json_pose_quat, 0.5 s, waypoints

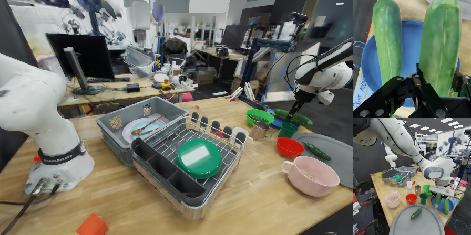R 666 -270 82, 7 4 -100, -41 91 1, 40. Camera 193 573 520, 80 -25 -55, -28 -96 2
{"arm": {"position": [0.666, -0.270, 0.082], "rotation": [0.038, -0.210, 0.977, 0.011], "gripper": 0.040}}

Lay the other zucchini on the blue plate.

{"arm": {"position": [0.681, -0.271, 0.046], "rotation": [0.024, -0.194, 0.981, 0.005]}}
